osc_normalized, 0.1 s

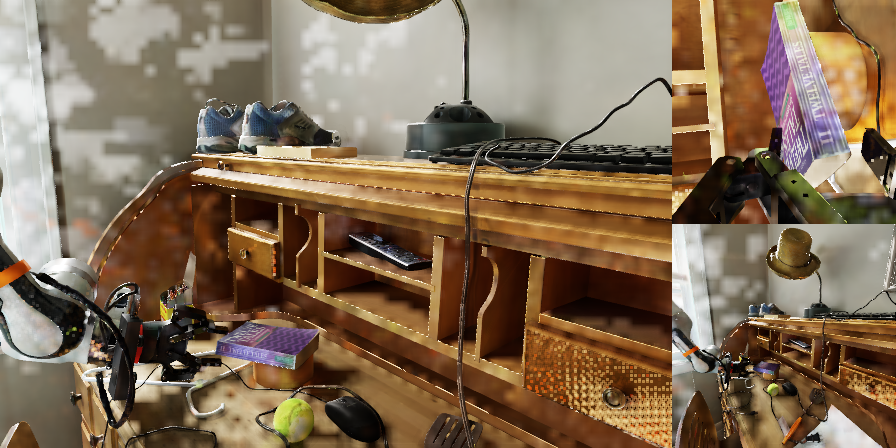R 746 1 67, 81 -56 -20, -16 13 -98, 57. Camera 236 -655 453, 78 59 -18, 61 -80 1

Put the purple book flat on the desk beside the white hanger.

[-0.001, 0.003, -0.002, 0.000, 0.000, 0.000, -0.38]
